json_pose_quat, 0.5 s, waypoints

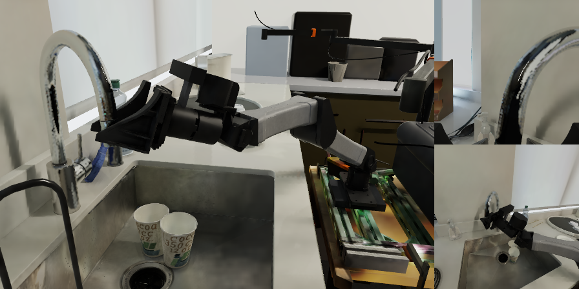R 537 512 229, 76 56 33, 59 -81 1, 48. Camera 280 972 403, 15 -92 -36, -99 -16 1
{"arm": {"position": [0.537, 0.512, 0.229], "rotation": [0.249, -0.550, -0.181, -0.776], "gripper": 0.048}}

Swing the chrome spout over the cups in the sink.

{"arm": {"position": [0.535, 0.513, 0.230], "rotation": [0.252, -0.550, -0.182, -0.775], "gripper": 0.038}}
